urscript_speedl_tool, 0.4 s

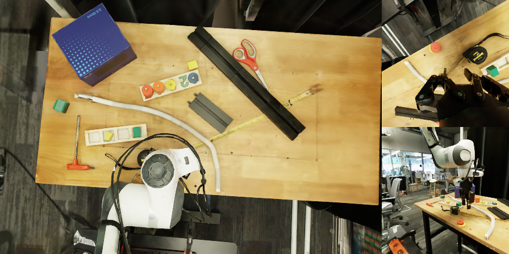R -63 952 -51, 1 100 -1, -85 1 52, 54. Camera 1023, 0 100 7, 100 0 0

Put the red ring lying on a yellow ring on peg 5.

speedl(in_tool([0.060, -0.062, 0.015, 0.00, 0.00, -0.27]), a=5)
rq_move(91)
